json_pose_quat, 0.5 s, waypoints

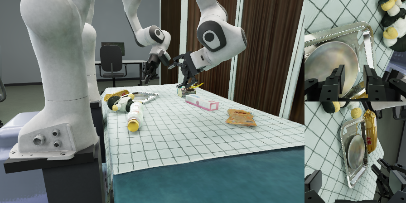R 412 22 159, -51 70 -49, -29 39 87, 85. L 328 252 116, -49 -40 -77, -62 -46 63, 25. Camera 105 -795 280, 23 94 -26, 97 -24 -1
{"right": {"position": [0.412, 0.022, 0.159], "rotation": [0.155, 0.270, -0.821, -0.479], "gripper": 0.085}, "left": {"position": [0.328, 0.252, 0.116], "rotation": [0.306, 0.844, -0.418, -0.137], "gripper": 0.025}}

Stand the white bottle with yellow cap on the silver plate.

{"right": {"rotation": [0.155, 0.270, -0.820, -0.480]}, "left": {"position": [0.268, 0.067, 0.141], "rotation": [0.109, 0.772, -0.614, -0.123]}}
